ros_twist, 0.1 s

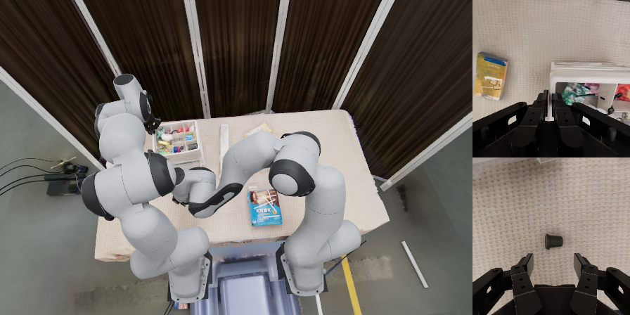R 247 234 81, 3 0 -100, -8 -100 0, 54. L 554 402 241, 1 1 -100, 12 -99 -1, 5. Camera -147 25 1226, 48 -1 -88, -5 -100 -2

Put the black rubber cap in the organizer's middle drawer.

right_twist: {linear: {x: 0.000, y: 0.000, z: 0.000}, angular: {x: 0.00, y: 0.00, z: 0.00}}
right_gripper: {position: 0.054}
left_twist: {linear: {x: 0.000, y: 0.000, z: 0.000}, angular: {x: 0.00, y: 0.00, z: 0.00}}
left_gripper: {position: 0.000}
